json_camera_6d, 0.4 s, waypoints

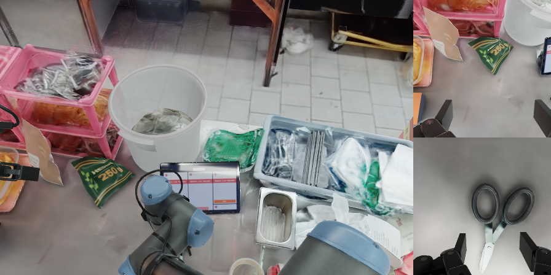R -80 347 1103, 13 73 67, 85 -43 31, 60. L -405 76 819, 7 16 98, 99 8 -9, 88. Camera 1121, 0 -59 -81
{"right": {"position": [-0.080, 0.347, 1.103], "rotation": [-0.513, -0.528, 0.677, 0.849, -0.428, 0.309], "gripper": 0.060}, "left": {"position": [-0.405, 0.076, 0.819], "rotation": [0.092, -0.984, 0.150, 0.993, 0.080, -0.086], "gripper": 0.088}}

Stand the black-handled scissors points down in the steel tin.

{"right": {"position": [-0.099, 0.322, 1.121], "rotation": [-0.510, -0.530, 0.678, 0.851, -0.425, 0.308], "gripper": 0.076}, "left": {"position": [-0.405, 0.076, 0.819], "rotation": [0.092, -0.984, 0.149, 0.993, 0.080, -0.086], "gripper": 0.088}}
